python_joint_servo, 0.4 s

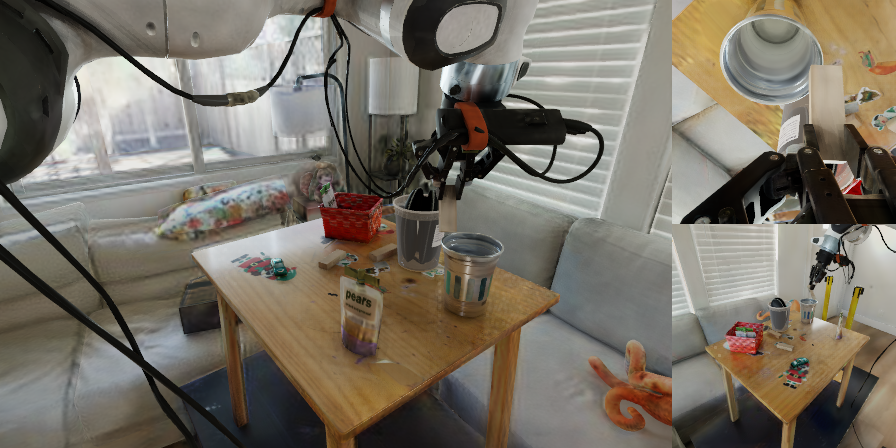R joints -25 18 8 -75 18 102 -65, 682 -151 214, 25 26 -93, -71 70 1, 25. Camera 142 -454 402, 64 67 -38, 72 -70 -2
arm.servo_j([-0.445, 0.311, 0.135, -1.308, 0.313, 1.789, -1.130])
arm.gripper.move(0.025)

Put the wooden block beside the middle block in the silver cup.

arm.servo_j([-0.450, 0.443, 0.116, -1.151, 0.302, 1.762, -1.145])
arm.gripper.move(0.000)
